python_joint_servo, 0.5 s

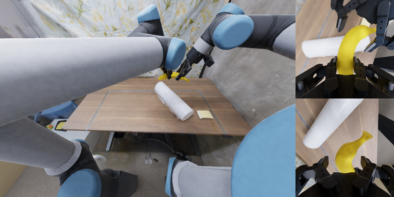R joints -197 -96 98 -92 -65 90, 501 -152 357, 13 40 -91, -96 29 -1, 73. L joints -222 -87 95 -120 -101 24, 499 -87 360, 15 -40 -91, -93 -36 0, 33. Camera 37 15 630, 69 3 -72, 3 -100 -2
right.servo_j([-3.433, -1.668, 1.708, -1.614, -1.137, 1.572])
right.gripper.move(0.073)
left.servo_j([-3.882, -1.523, 1.652, -2.095, -1.766, 0.426])
left.gripper.move(0.033)

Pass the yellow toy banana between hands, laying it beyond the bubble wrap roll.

right.servo_j([-3.434, -1.668, 1.705, -1.611, -1.135, 1.572])
right.gripper.move(0.004)
left.servo_j([-3.882, -1.523, 1.653, -2.095, -1.766, 0.426])
left.gripper.move(0.000)
